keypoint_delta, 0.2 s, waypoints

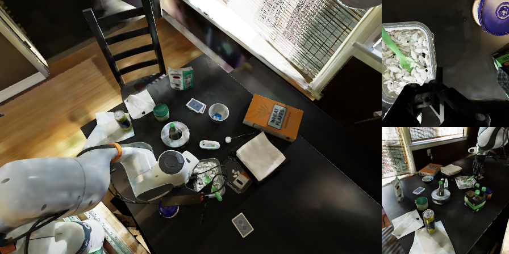R -53 893 179, 2 100 3, -100 3 -9, 73. Camera 1065, -1 89 45, 100 1 0

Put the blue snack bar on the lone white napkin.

R523507536502500500493498511
